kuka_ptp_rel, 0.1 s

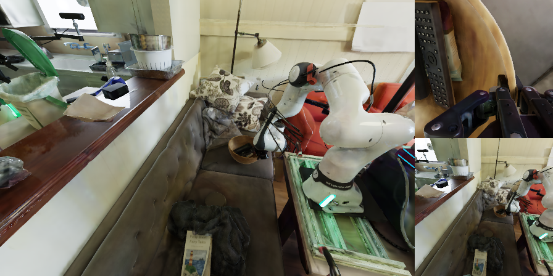R joints -77 65 11 -127 9 202 -123, 204 -421 111, 15 -14 -98, -65 74 -21, 10. Camera 397 518 980, 16 -77 -62, -98 -21 1

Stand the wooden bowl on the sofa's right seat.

PTP_REL {A1 -0.02, A2 -0.04, A3 0.00, A4 -0.10, A5 -0.01, A6 0.05, A7 0.01}
GRIP(0.0)
